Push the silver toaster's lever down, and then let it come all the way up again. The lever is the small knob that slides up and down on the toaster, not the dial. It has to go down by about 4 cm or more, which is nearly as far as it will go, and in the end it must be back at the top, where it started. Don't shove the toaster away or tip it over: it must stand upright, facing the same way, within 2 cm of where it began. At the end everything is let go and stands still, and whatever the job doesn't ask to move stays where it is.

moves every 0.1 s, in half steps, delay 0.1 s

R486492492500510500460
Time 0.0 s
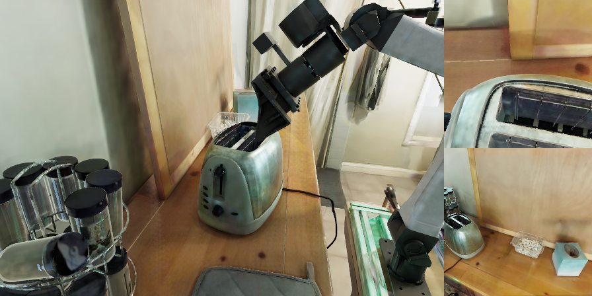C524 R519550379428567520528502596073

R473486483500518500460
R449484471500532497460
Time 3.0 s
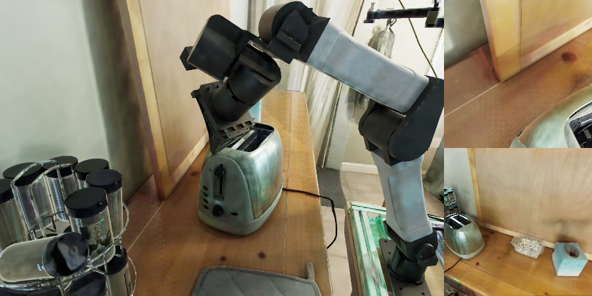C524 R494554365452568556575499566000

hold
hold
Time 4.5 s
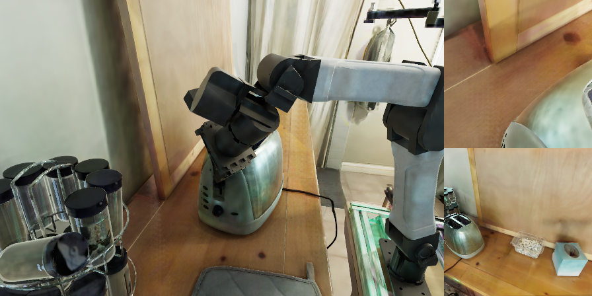C524 R496571364453567557575496566000

R496526492495498504500
R497526490495498504500
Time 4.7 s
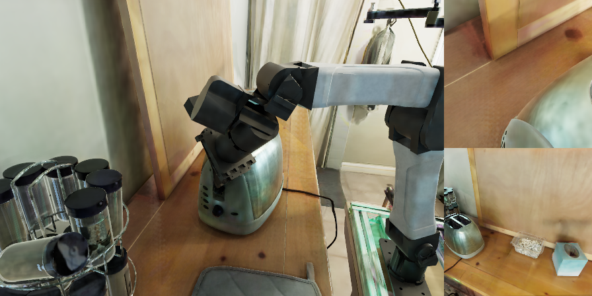C524 R496573364453567557575496566000

R497526490495498504500
R497518490495498504500
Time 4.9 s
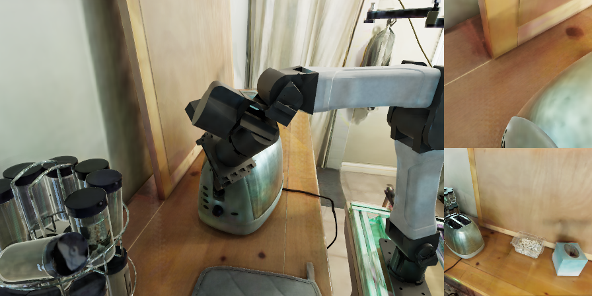C524 R496575364453567558575496566000

R497518490493498503500
R499522492493498500500
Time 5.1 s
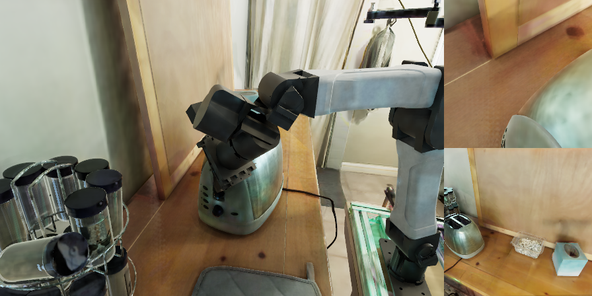C524 R496576364452566558575497566000

R499528492493498500500
R499534492494498498500
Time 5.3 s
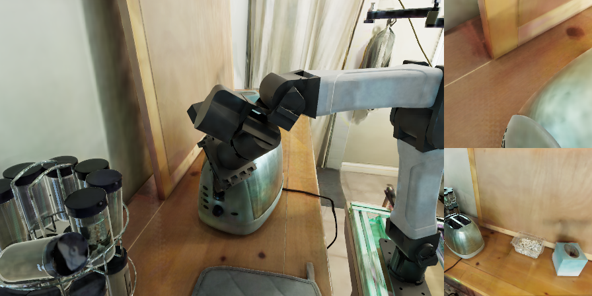C524 R496576364452565558575497566000

R497534490494496498500
R497534490493496495500
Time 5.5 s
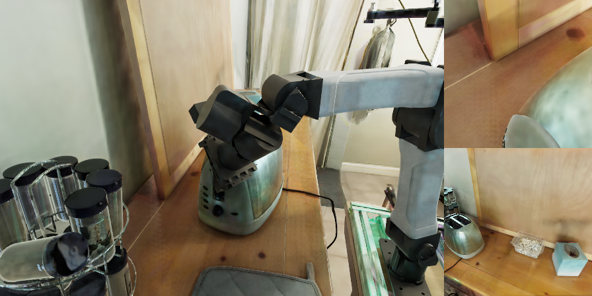C524 R496576364451564558576499565000

R499534492493496493500
R497534490491496491500
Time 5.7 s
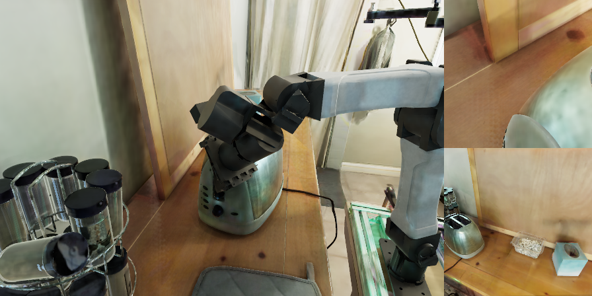C524 R496576364450564559576499565000

R497534490491496491500
R498534489491496491500
R498534489493496493500
R498534489493496493500
R497534490491496491500
R497500490491496491500
R496466492491496491500
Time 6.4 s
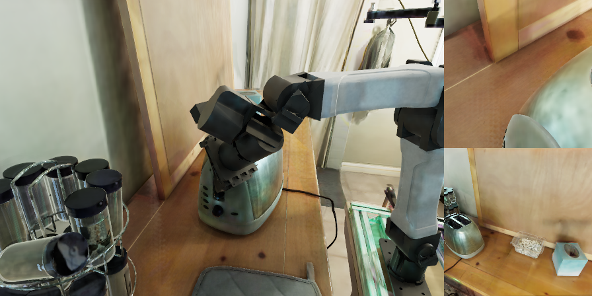C524 R496576364450564559576499565000

R497438490493496493500
R499420492492496497500
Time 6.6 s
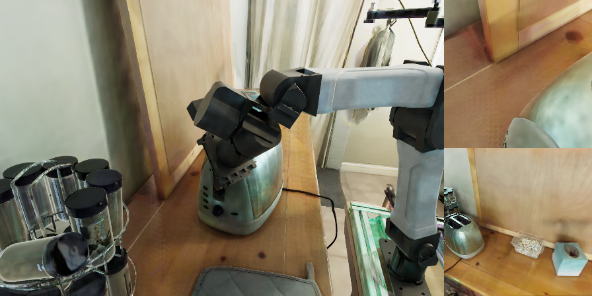C524 R495572364451565559576498565000

R511422488492492494500
R519430487494488491500
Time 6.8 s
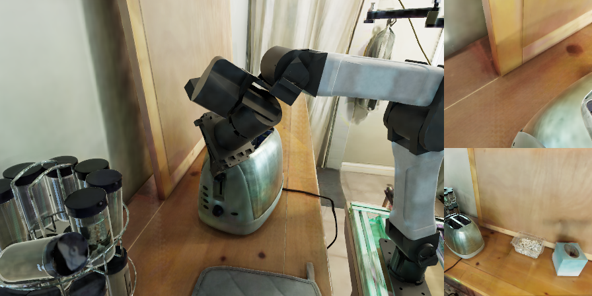C524 R494563364449564558575500566000

R543444467495474487540
R566446451498464486540
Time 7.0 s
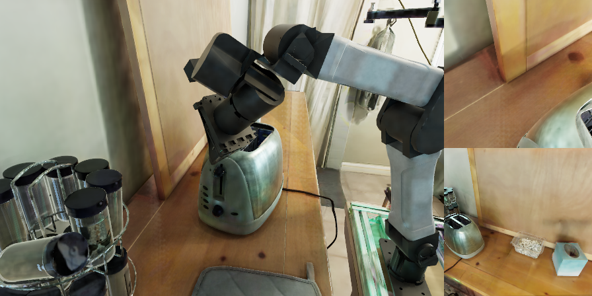C524 R494558363448564556574502567004

R574454444498460489540
R567448450498462496540
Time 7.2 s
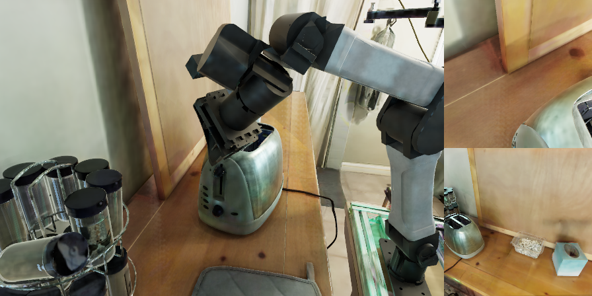C524 R498556359447567552569498572038

R557450464496470502528
R545462478497476500516
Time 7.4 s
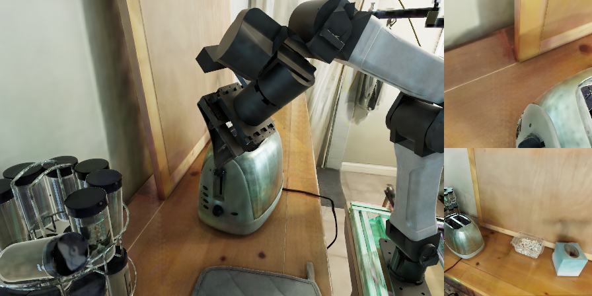C524 R503552355443567547563498578066

R533476481498480499500
R531474477500474497500
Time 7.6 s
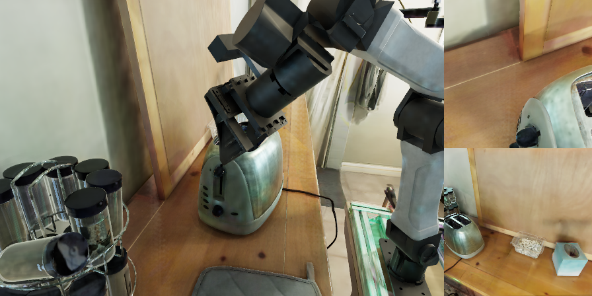C524 R505549354441567544559499581074

R533464474498470499500
R528464481499476502500
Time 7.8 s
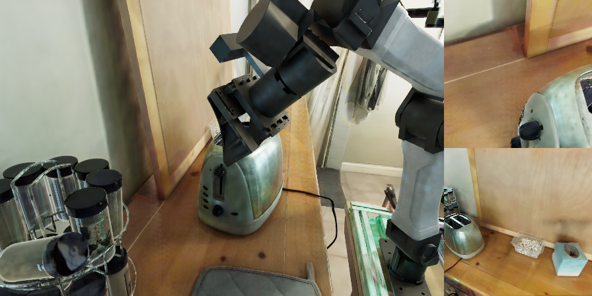C524 R507549352440568542555497583074

R522464489498482503500
R516466494497488505500
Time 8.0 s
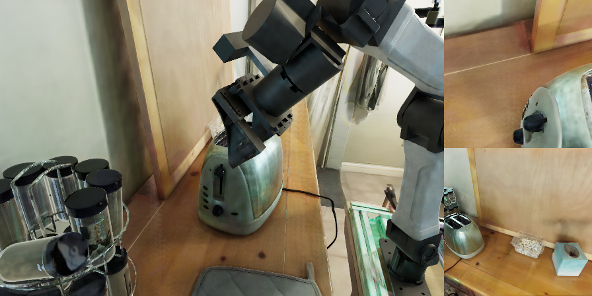C524 R508549351439569539551496586074

R512470496497492505500
R510474497497492505500
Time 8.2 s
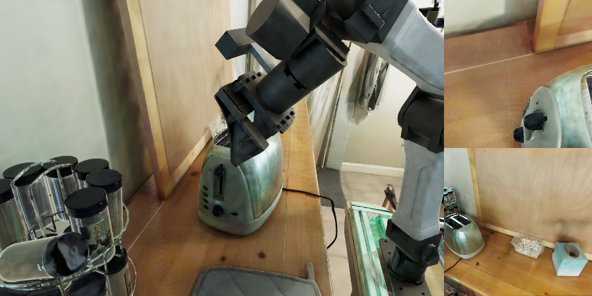C524 R509548351439569538550497587074

R510478497498494506500
R508482499498494506500
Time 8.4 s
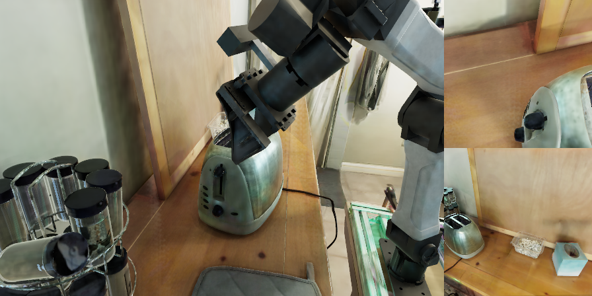C524 R509547350438569537549497587074

R507484500498496506500
R503490500
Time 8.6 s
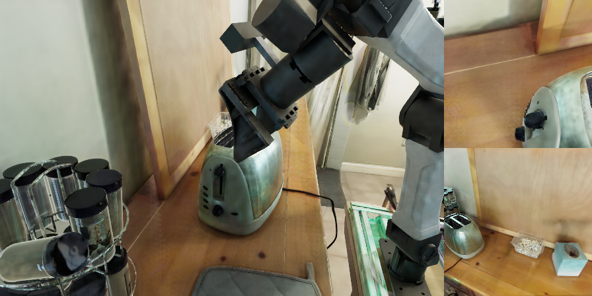C524 R510545350437568536548498588074

hold
R491506499
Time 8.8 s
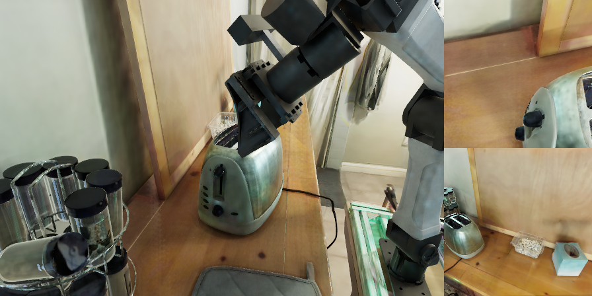C524 R511544350435568535547499588074

R491506499
R491506499
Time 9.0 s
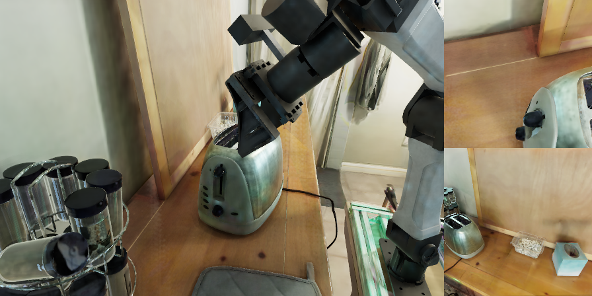C524 R511544350435568535547499588074

R493506500
R494506501
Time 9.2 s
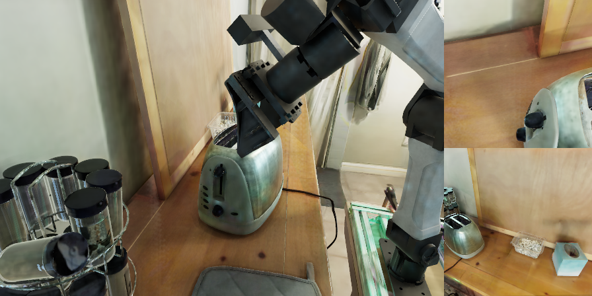C524 R511544350435567535547499588074

R496506499
hold
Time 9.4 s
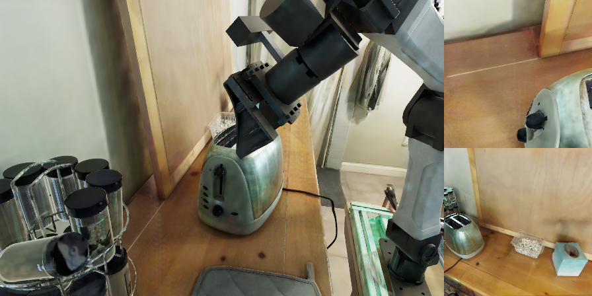C524 R510544350435567535547499588074

hold
hold
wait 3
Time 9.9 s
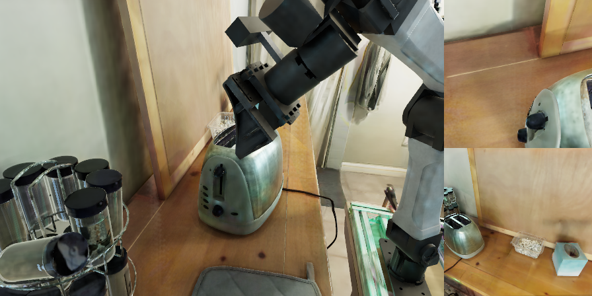C524 R510545350435567535547499588074

hold
hold
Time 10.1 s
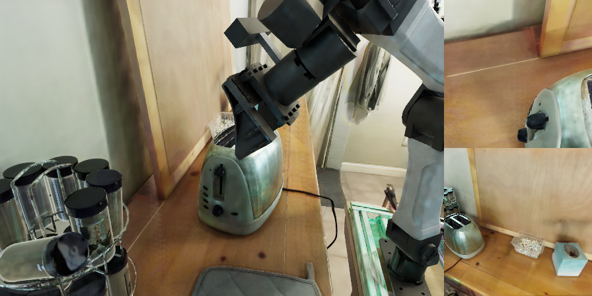C524 R510545350435568535547499588074

hold
hold
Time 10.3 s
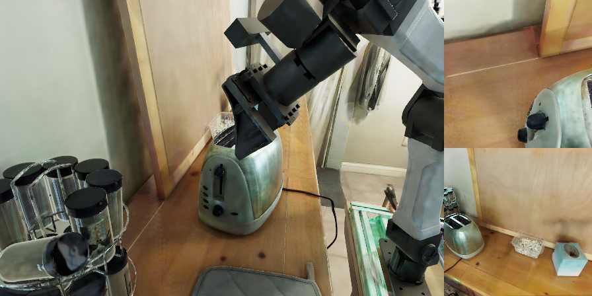C524 R510545350435568535547499588074

hold
hold
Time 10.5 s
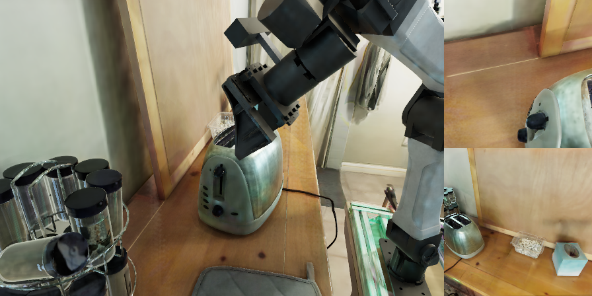C524 R510545350435568535547499588074

done
